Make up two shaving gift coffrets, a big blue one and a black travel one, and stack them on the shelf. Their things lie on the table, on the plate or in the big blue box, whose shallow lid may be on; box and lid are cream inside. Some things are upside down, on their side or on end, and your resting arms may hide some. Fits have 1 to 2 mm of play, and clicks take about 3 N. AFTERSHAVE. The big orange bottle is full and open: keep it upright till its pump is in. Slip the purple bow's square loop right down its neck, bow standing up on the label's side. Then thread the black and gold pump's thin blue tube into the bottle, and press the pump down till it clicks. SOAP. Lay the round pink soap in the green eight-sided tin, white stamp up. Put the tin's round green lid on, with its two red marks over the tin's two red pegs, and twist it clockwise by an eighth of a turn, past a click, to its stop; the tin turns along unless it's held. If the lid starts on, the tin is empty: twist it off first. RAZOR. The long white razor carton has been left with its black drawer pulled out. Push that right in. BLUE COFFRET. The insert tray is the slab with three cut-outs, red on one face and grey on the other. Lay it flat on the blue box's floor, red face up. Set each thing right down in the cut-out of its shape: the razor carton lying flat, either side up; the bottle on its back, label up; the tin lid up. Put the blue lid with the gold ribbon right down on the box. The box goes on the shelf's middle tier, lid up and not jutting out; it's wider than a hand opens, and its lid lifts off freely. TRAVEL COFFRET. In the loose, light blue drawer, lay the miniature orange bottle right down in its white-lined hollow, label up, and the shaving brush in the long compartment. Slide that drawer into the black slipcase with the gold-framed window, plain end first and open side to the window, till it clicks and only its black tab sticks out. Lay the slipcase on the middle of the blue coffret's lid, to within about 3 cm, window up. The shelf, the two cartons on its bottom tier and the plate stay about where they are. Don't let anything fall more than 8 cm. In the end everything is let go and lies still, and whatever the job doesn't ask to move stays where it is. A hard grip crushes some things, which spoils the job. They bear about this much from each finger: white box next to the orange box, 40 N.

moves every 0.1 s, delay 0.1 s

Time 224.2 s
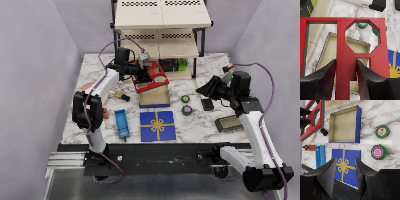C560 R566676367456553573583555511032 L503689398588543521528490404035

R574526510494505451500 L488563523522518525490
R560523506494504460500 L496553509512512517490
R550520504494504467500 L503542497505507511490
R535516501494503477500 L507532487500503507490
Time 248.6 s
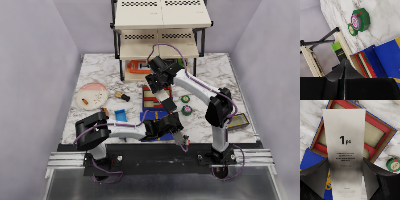C560 R511703386475587542585499553055 L540707349569550552457586473000

L498498506
L501496504500503498500
L501495503500503498500
L500494505500503498500
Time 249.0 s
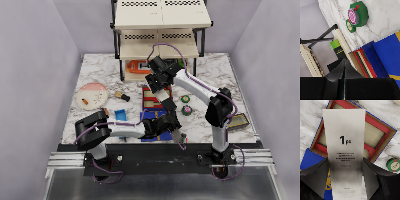C560 R511702387474587543585499553055 L538708351568551553456586474000

L499494506
L497494506
R502501498 L496493507
R502502497 L496492507
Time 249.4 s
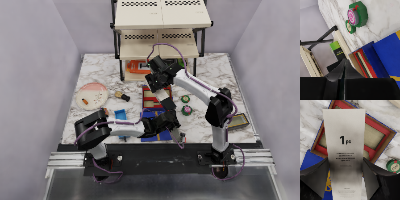C560 R511702387474586544585499553055 L538709352569551551455586474000

R503502497 L495491509
R503502496 L494491510
R503503496 L493490511
R503502496 L492490512
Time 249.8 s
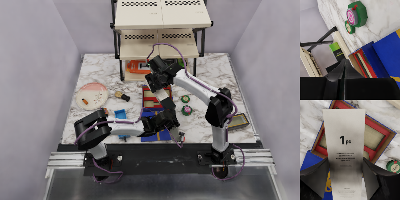C560 R510702388473586544585499553055 L537709354570552549455585475000

R503502496 L491490513
R503502497 L491489512
R502502497 L491489512
R502502497 L491489512
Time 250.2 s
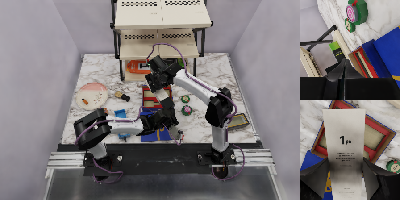C560 R511702387474586544585499553055 L536709356570552549455585475000

R501501498 L491489512
L490489513501498498500
L490489512
L490490512
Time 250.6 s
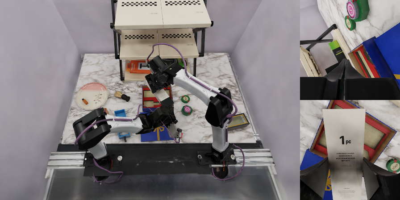C560 R511702387474586543585499553055 L535709358570552549455586475000

L490490512
L490490512
L490490512
L490490512
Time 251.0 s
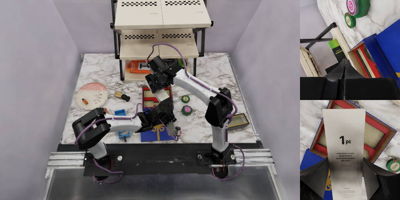C560 R511703387474587543585499553055 L533709360570552549455586474000

L490489512
L490489511
L490489511
L490490512
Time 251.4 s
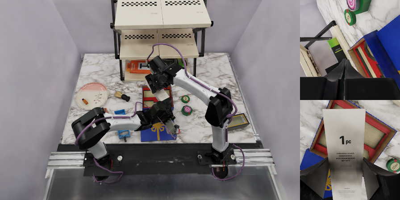C560 R511703387474587543585499553055 L532709363570552549455585474000

L490490511502498498500
L490489511502498498500
L490489511
L490489511
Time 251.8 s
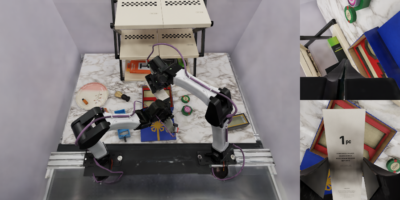C560 R511703387474587543585499553055 L531709365571551549455586475000

L490490512
L490490512
L490490512
L490490512501497499500
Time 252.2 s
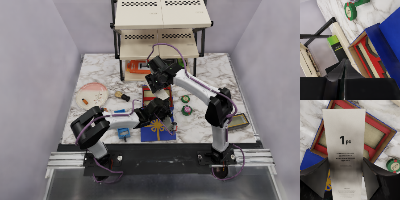C560 R511702387474587543585499553055 L529709367571551549455586475000

L489490512501497499500
L488490514501496499500
L488489514502496499500
R502501499 L488489513502495499500
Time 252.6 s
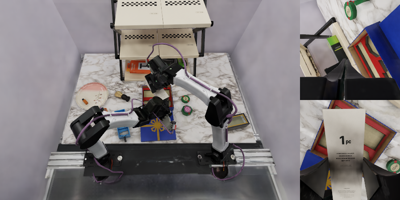C560 R511702387474586544585499553055 L529709368571551548455586475000

R502501498 L489489512502495499500
R502502497 L489489512502495499500
R502502497 L489489512502495499500
R502502497 L489489512502495499500
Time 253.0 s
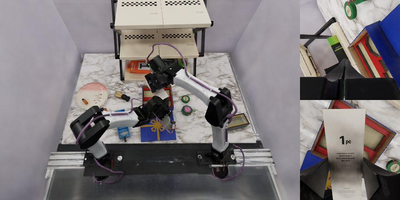C560 R510702388474586544585499553055 L529709368572551547455586475000

R503502497 L490490511502495499500
R503502496 L491490510502495499500
R503502496 L491490510502494499500
R503502496 L493491506501493499500
R503502496 L495493502501492499500
R504502498499497498490 L500497488498492500500
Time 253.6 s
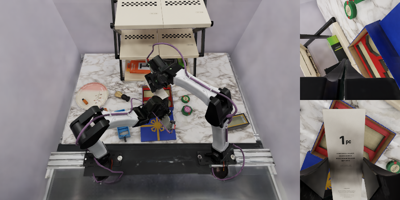C560 R510702388473585545585499553055 L528709368572551547455586475000

R504502500499496498490 L504502475495492501500
R503500510503485497490 L498492472492488499500
R500498521507475496490 L490481473490485497500
R497496530511463496490 L478465477488480493500
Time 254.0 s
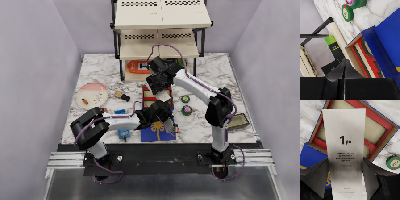C560 R513704384475589537581498558055 L529710363568554550456584469000

R497496536513455495490 L472452479487477489500
R496496536514450495490 L465445480486474486500
R494496534515448496490 L460442479485472484500
R492499533516447496490 L449444479484471482500
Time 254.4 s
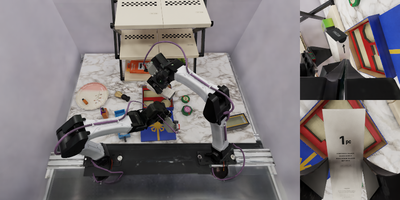C560 R516705389470591529554491584055 L520696358561552560473585455000

R492501533516446496490 L440447478483469481500
R491506541517455499490 L430452481481469480500
R489511547516464501490 L426456482480469479500
R489518540513478503490 L423465485479470478500
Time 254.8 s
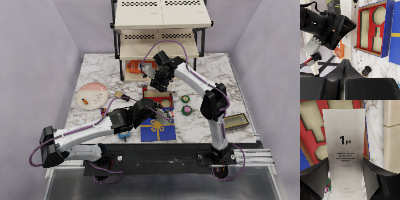C560 R517709395465592519511484598055 L503677354553547571506581442000

R488520533511487504490 L422473488479471479500
R484516520510492506490 L425482492479473479500
R480513512509494506490 L431486494480476479500
R481510509508495506490 L441493496482480479500
